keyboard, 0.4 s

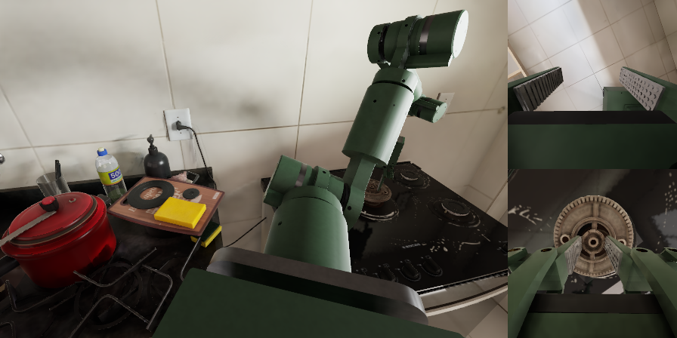R 454 534 749, 8 99 15, 88 0 -48, 38. L -489 592 -376, -27 96 7, 24 -1 97, 85. Base. Head -76 31. Camera 595, 0 53 85, 100 -1 0

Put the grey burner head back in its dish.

R> d5 f19 s12 x8 B 0 0 -0.1
